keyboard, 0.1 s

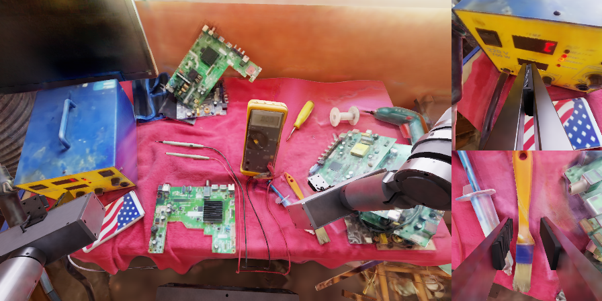R 185 510 120, -7 98 17, 93 0 37, 30. L -335 423 114, -36 64 68, 89 1 46, 0. Camera 529, -2 89 46, 100 2 0

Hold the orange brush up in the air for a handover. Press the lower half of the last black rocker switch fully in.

R> d1 f1 x30 L> d19 r1 w6
